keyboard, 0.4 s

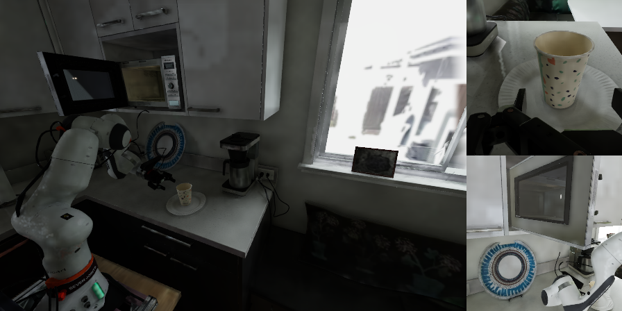R -381 543 930, 89 30 -34, -36 2 -93, 88. Camera 644, -1 36 93, 100 2 0

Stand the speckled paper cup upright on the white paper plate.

-
